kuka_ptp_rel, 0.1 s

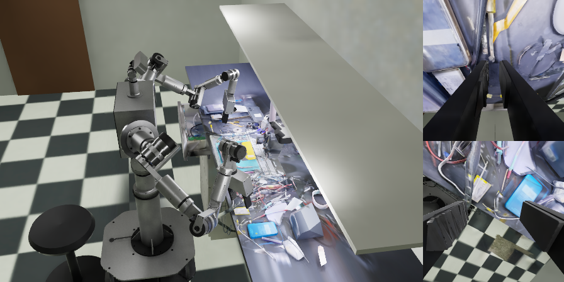R joints 125 -45 -65 -113 68 137 0, 349 -453 111, 24 3 -97, 58 -80 12, 72. L joints 32 81 -76 -81 -49 131 -50, 413 327 20, -18 1 -98, -6 -100 0, 15. Camera 68 -1616 1218, 11 82 -56, 99 -14 0

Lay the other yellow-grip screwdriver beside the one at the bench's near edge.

L: PTP_REL {A1 -0.03, A2 -0.01, A3 0.05, A4 0.16, A5 0.03, A6 -0.12, A7 0.07}
L: GRIP(15.2)
